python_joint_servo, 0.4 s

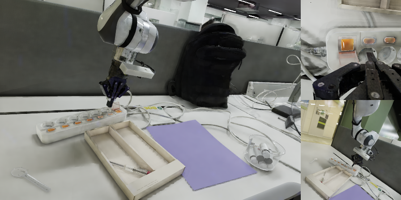R joints 2 51 5 -83 11 133 -20, 708 116 78, -3 19 -98, -30 93 19, 0. Camera 69 318 382, 80 -47 -37, -44 -88 17
arm.servo_j([0.042, 0.885, 0.092, -1.443, 0.190, 2.325, -0.353])
arm.gripper.move(0.000)

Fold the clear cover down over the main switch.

arm.servo_j([0.048, 1.025, 0.057, -1.161, 0.165, 2.156, -0.331])
